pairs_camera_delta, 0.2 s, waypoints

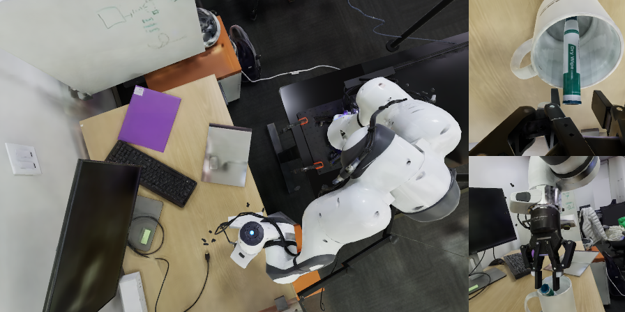R 72 387 956, 6 47 88, 99 -14 1, 39. Camera 1126, 0 -9 -100

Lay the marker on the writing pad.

position x=-2 y=+4 z=+7 rotation rx=+0.4 ry=-0.4 rz=+0.0 grip=-39
